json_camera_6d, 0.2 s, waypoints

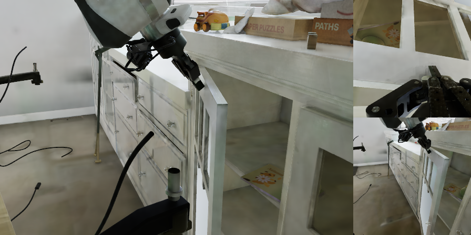R 58 -85 848, 54 71 44, -33 -31 89, 0. Camera 470, 0 -94 -33
{"arm": {"position": [0.058, -0.085, 0.848], "rotation": [-0.773, 0.631, -0.064, -0.325, -0.308, 0.894], "gripper": 0.000}}

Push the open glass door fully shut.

{"arm": {"position": [0.097, -0.081, 0.865], "rotation": [-0.760, 0.648, -0.053, -0.332, -0.317, 0.888], "gripper": 0.000}}
